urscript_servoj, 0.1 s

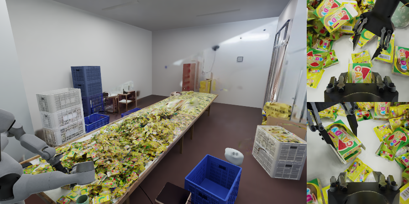R joints -149 -45 85 110 72 -26 -6, 414 -20 28, 16 51 -85, 96 -28 1, 63. L joints 135 41 -77 -117 -81 25 4, 400 53 68, 18 -49 -85, -94 -34 0, 55. Camera -165 -1129 1059, 83 50 -26, 52 -86 0
servoj([-2.5931, -0.7775, 1.4877, 1.9150, 1.2550, -0.4532, -0.0981]) # right
rq_move(72) # right
servoj([2.3621, 0.7200, -1.3463, -2.0377, -1.4054, 0.4367, 0.0733]) # left
rq_move(96) # left

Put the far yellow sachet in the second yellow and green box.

servoj([-2.6977, -0.7349, 1.5742, 2.0662, 1.5355, -0.4973, 0.3348]) # right
rq_move(216) # left
